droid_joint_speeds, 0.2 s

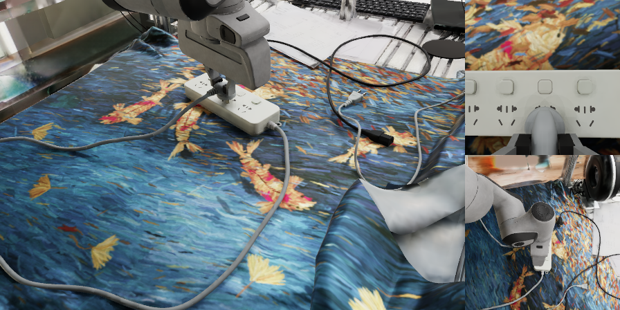R joints 0 36 4 -117 -2 155 64, 591 37 68, 3 2 -100, -25 -97 -3, 20. Camera 87 -327 427, 63 44 -65, 54 -84 -5

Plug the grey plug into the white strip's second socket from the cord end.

[0.01, 0.07, 0.00, 0.03, 0.00, 0.04, 0.00, 1.00]
